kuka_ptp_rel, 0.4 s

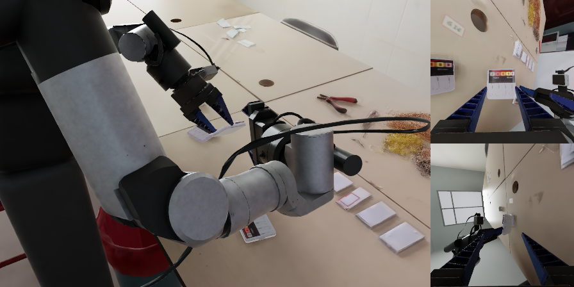R joints -20 -31 10 -79 -103 68 -92, 378 -72 124, 26 90 -35, -4 -35 -94, 87. L joints -12 31 -32 -114 34 51 23, 365 16 85, 49 -55 -67, 25 -65 72, 66. Camera -47 -659 623, 40 69 -60, 87 -50 0

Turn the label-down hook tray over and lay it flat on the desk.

R: PTP_REL {A1 -0.59, A2 -7.47, A3 1.72, A4 -11.40, A5 10.31, A6 -1.01, A7 -9.27}
R: GRIP(87.0)
L: PTP_REL {A1 -11.28, A2 -9.89, A3 -12.73, A4 6.10, A5 -26.29, A6 21.03, A7 -1.06}
L: GRIP(51.3)
